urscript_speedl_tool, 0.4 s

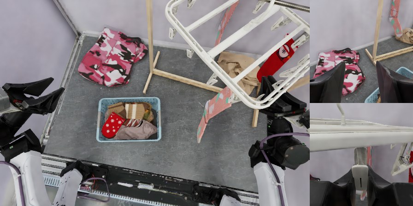R 337 452 202, -16 -49 86, 98 2 19, 14. L -319 486 202, 63 -18 76, 77 -1 -64, 48. Camera 858, 0 96 28, 100 0 0

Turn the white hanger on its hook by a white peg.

speedl(in_tool([-0.015, 0.078, 0.014, 0.18, 0.00, 0.13]), a=5) # right
rq_move(220) # right
speedl(in_tool([0.003, 0.181, 0.187, -0.01, 0.16, -0.01]), a=5) # left
rq_move(114) # left
